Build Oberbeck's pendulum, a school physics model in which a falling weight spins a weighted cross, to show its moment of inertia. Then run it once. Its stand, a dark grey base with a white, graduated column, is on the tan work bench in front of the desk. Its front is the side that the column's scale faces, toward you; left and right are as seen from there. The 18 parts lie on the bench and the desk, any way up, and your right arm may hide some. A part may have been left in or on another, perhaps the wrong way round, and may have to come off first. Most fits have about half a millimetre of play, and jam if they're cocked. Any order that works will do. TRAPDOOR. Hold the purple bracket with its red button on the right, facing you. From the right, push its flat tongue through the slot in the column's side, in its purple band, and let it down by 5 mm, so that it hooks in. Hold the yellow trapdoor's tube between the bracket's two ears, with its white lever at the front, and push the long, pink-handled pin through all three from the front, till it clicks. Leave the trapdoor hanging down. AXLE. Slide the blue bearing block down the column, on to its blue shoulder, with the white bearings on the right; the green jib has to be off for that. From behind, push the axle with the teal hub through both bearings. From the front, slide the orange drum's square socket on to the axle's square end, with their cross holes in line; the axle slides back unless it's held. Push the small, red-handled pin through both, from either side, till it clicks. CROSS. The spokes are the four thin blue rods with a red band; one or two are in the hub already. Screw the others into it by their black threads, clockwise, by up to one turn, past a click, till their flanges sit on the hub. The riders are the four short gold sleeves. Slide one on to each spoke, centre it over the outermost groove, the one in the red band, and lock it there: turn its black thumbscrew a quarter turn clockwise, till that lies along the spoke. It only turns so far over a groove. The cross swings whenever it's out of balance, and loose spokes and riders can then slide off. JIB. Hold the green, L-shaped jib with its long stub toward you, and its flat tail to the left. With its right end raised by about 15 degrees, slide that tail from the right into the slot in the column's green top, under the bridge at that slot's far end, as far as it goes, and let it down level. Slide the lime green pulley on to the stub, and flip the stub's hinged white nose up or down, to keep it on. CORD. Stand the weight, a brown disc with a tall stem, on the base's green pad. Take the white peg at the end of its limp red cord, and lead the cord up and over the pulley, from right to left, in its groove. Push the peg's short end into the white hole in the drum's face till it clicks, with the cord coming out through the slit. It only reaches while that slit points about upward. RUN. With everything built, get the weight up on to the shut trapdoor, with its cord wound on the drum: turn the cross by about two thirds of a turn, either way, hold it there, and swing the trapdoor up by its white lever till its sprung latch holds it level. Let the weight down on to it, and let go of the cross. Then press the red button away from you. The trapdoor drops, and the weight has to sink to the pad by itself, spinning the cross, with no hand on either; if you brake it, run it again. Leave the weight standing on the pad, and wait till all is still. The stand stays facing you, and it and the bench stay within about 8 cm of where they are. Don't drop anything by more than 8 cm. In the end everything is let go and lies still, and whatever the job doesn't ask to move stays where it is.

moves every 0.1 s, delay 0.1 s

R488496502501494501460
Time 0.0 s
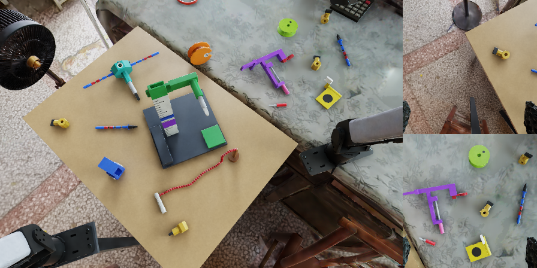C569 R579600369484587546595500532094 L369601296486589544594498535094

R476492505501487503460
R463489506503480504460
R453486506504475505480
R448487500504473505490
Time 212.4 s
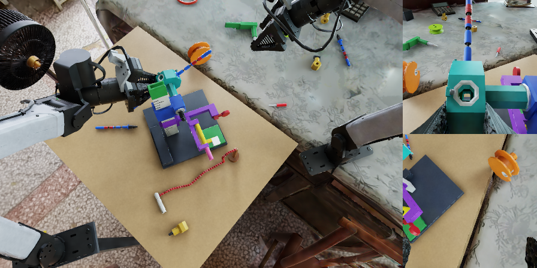C569 R529621360431572509540527588093 L473632334590526535536498407026

R478527534492528499500
R477527533493528501500
R475525534494529502500
R474525533495529503500
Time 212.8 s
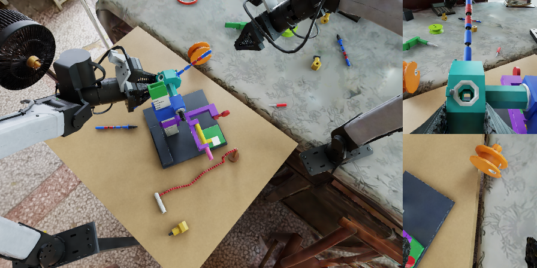C569 R523631365436575515559536572093 L473632334590526535536498407026

R472524533496529504500
R471526531496528505500
R471527529496527506500
R469528528497525506500 L501499500497500506500
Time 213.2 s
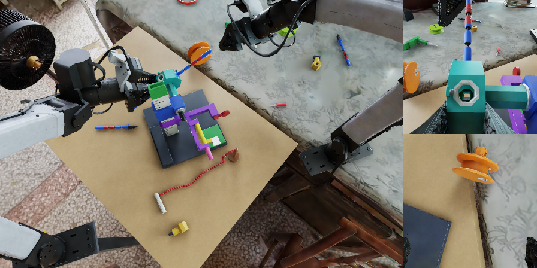C569 R515640370439577521573543552093 L473632334590526535536498407026

R468527527499523507500 L501499500495500511500
R471521525501519506500 L501499500495499513500
R477518522502515505500 L500499499496498513500
R481514521503511504500 L499499499497497511500
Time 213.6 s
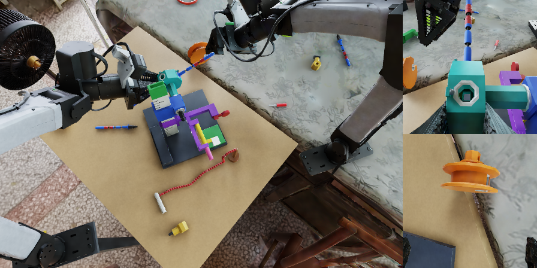C569 R507649373441577525579548537093 L473632334588536531535497406026

R484513519504508503500 L499499499497497510500
R485511516505506503500 L499500499497498509500
R486508515505505503500 L499500499498498508500
R487506514506504502500 L499500499498498507500
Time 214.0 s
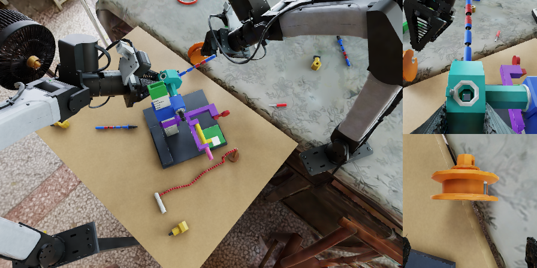C569 R504654375441577526580550533093 L473632334585543531535498406026

R489507513505504502500 L499500499498498506500
R489507512505504501500 L499500499498498505500
R489506512505504501500 L499500499498498505500
R489505512505504501500 L499500499498498505500
